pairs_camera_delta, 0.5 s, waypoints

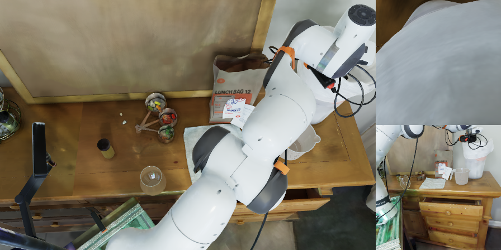R 465 -171 1074, 15 25 96, -47 -84 29, 27. Camera 1871, 0 -45 -89

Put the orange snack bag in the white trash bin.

position x=+0 y=+0 z=+0 rotation rx=+0.1 ry=-0.3 rz=+0.2 grip=+19
